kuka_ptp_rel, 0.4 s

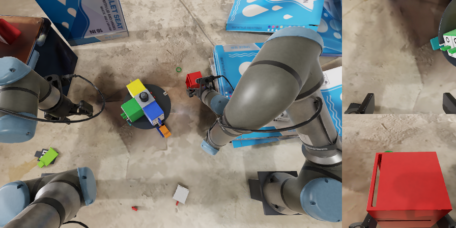R joints -37 -144 -128 39 66 29, 533 -147 90, 68 19 -71, 26 -97 -1, 77. L joints -77 -67 -141 -67 86 -1, 282 355 291, -5 -9 -99, 25 -97 8, 87. Camera 75 7 945, 33 -1 -94, -1 -100 1

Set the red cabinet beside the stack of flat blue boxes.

R: PTP_REL {A1 -0.03, A2 -2.21, A3 0.83, A4 1.39, A5 0.01, A6 -0.02}
R: GRIP(36.0)
L: GRIP(87.6)
